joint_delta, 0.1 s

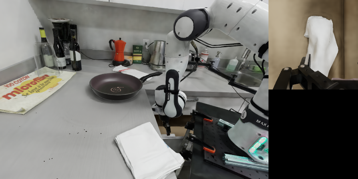R joints -13 65 -11 -125 -12 177 -35, 316 -196 158, -27 -10 -96, -48 87 4, 85. Camera 281 536 805, 35 -82 -45, -90 -43 9

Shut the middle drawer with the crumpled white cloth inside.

R410357578386478463441499
